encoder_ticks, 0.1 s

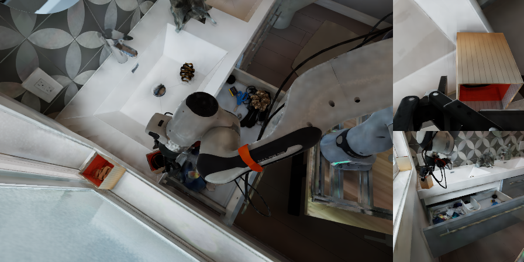R joints 12 27 6 -105 18 157 -35, 707 245 62, 36 28 -89, -60 80 1, 88. Camera 554 326 751, 7 -29 -95, -97 -23 -1
2186,2356,2122,848,2255,3836,1651,88

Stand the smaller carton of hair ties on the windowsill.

2186,2356,2123,847,2258,3844,1651,88
